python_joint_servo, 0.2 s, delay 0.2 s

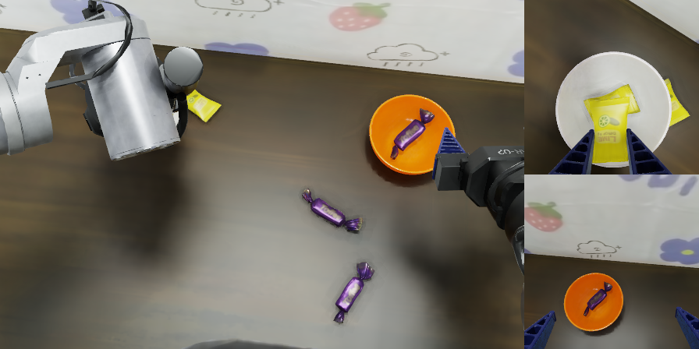R joints -12 -7 -6 -138 -14 88 -92, 442 -214 230, 80 13 -59, 15 -99 -1, 103. L joints -72 50 -77 -88 53 72 -8, 483 208 90, 37 19 -91, 54 -84 4, 30. Camera 133 4 880, 33 4 -94, 12 -99 0
right.servo_j([-0.205, -0.126, -0.112, -2.405, -0.240, 1.531, -1.603])
right.gripper.move(0.103)
left.servo_j([-1.256, 0.869, -1.335, -1.535, 0.931, 1.249, -0.146])
left.gripper.move(0.030)

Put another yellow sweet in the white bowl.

left.servo_j([-1.217, 0.793, -1.313, -1.390, 0.914, 1.214, -0.048])
left.gripper.move(0.000)
